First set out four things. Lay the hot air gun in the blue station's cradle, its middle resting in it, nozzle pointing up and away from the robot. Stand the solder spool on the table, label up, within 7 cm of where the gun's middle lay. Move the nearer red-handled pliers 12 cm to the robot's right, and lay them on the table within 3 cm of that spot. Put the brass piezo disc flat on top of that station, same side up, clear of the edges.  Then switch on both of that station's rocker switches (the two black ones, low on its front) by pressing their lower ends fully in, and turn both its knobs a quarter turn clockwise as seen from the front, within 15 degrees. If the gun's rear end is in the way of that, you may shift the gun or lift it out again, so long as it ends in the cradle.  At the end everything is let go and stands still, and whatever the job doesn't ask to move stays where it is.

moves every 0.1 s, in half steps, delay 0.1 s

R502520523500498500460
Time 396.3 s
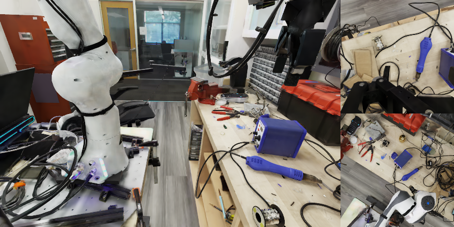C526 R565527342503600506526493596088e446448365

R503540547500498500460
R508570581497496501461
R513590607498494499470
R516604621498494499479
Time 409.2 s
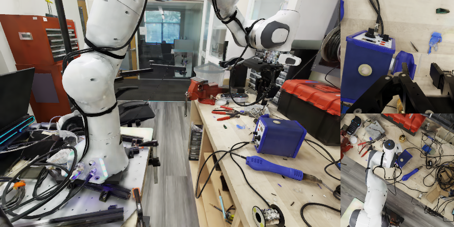C526 R604572425498600501491498600040e498468382

R459548630496472495500
R467556631496472495500
R474562635496474495500
R480568636496474495500
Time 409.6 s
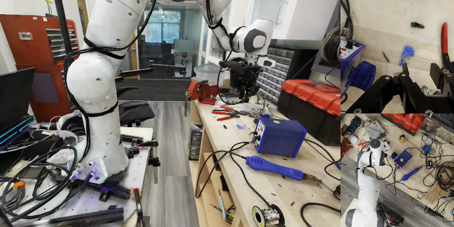C526 R594578446498600501475499597040e498470388

R490568628499476494500
R497568621499478494500
R508572588499486494500
R517576563499492494500
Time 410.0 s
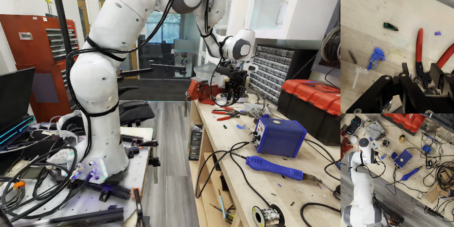C526 R587588464498600500462499593040e501475395

R524568534499496494500
R526558519
R527538510
R525520509496502495500
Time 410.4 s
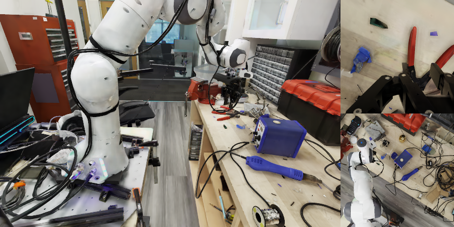C526 R587597469498600501459499591040e504481399

R524508508496502495500
R522504507497502493500
R518504505496502495500
R517506503496502495500
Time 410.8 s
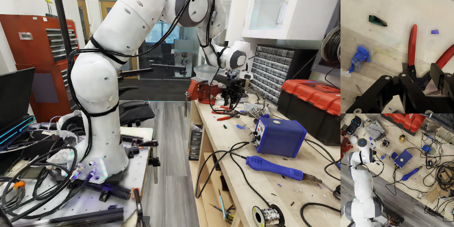C526 R588598470498600501459499591040e505482399

R514506504
R510506504
R505504503
hold
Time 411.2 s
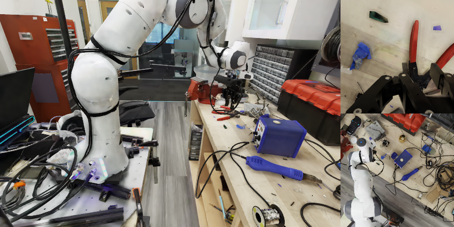C526 R590599470500600499460501592040e505483400

hold
hold
R499498497
R498498496
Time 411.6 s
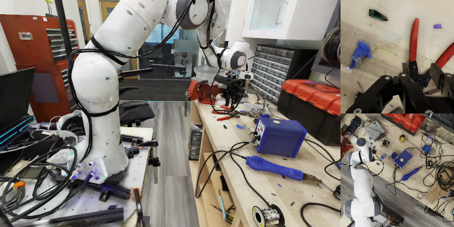C526 R590599471500600499460501592040e505484401

R497498498
R497498498
R497498498
R497498498
R497498498
R497498498
R497498498
R497498498
R497498498
R497498498
hold
R498514499
R497532501
R498558503
R500580504
R505584508
R511580509
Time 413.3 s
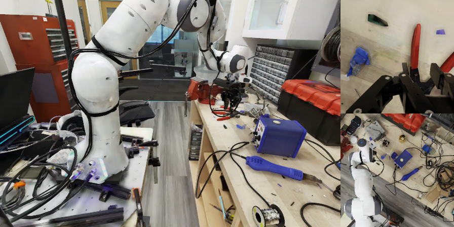C526 R588605470498600498460501592040e506486401

R514566511503500495500
R516554512503500495500
R518540513504500493500
R519532514504500493500
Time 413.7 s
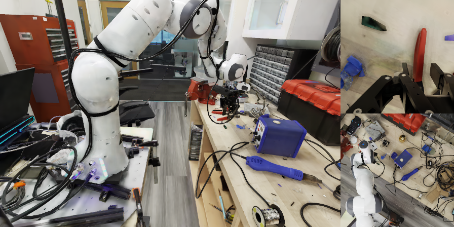C526 R587614469497600498460501592040e509490402

R519522514503500492500
R519516514503500492500
R518512513502500494500
R518512513503500495500
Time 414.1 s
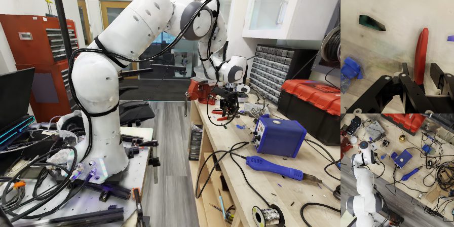C526 R587616469497600498459501591040e509491403

R518512513503500495500
R517512511503500495500
R514512511
R509510508
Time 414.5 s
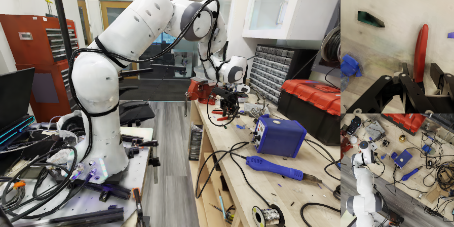C526 R589616470499600499459501591040e509492403

R506506506
hold
hold
R501496498
